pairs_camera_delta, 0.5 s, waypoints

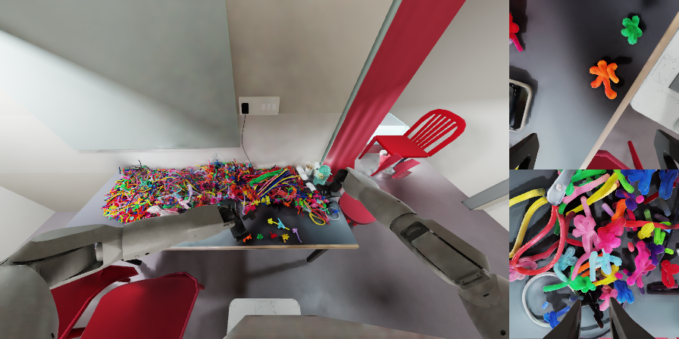R 455 174 914, -17 68 71, -3 -73 68, 22. L -75 318 753, 18 60 78, 49 63 -60, 89. Base. Camera 899, -1 -69 -73

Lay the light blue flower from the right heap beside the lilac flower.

R: position x=+5 y=+11 z=+7 rotation rx=-0.4 ry=+0.3 rz=+0.3 grip=-1 | L: rotation rx=+0.1 ry=+0.0 rz=+0.0 grip=+1
